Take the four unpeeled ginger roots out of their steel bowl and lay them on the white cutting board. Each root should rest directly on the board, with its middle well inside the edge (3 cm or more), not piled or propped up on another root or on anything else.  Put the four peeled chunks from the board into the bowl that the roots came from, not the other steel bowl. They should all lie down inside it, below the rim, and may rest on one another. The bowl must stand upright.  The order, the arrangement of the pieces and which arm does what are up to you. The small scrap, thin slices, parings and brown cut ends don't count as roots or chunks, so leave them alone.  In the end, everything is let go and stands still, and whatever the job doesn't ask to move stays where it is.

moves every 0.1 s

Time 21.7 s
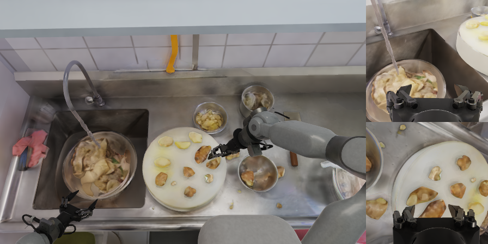C563 R529779350457590494416458464072e606650301 L397785314531560574592502460090e425761191

R545505494508473497500
R544510493507473497500
R544513492507473497500e505500496
R544514492507473497500e493490498
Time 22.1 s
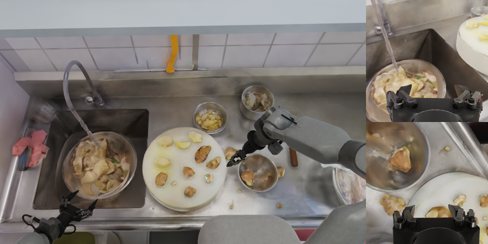C563 R547784346465593488438467428072e613654298 L397785314531560574592502460090e425761191

R548514491507472494500
R547513492508471494500
R546513492508471495500
R541512491507475496500
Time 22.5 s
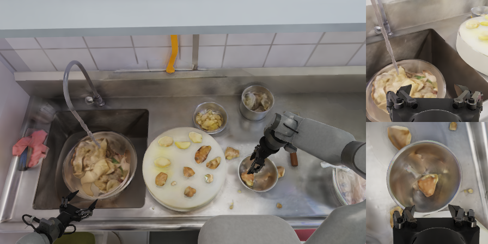C563 R566791343478597487473481406072e612652297 L397785314531560574592502460090e425761191

R537511491506478497500
R521505495503488498500e498495497
R507500499e496495500
R500497502
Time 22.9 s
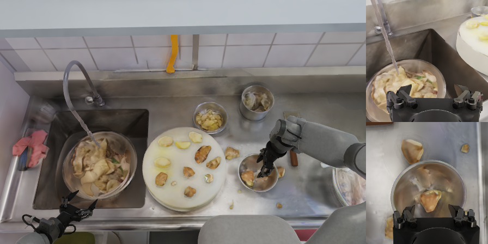C563 R574793341482597487487484402072e613651296 L397785314531560574592502460090e425761191

R500498502
R500498502
R500499502
hold
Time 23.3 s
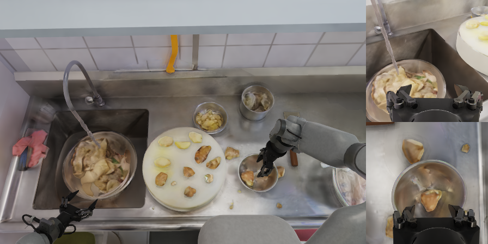C563 R574793341482598487487485402072e612651296 L397785314531560574592502460090e425761191

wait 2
R497515498
R495530496
R492543490
R490547490
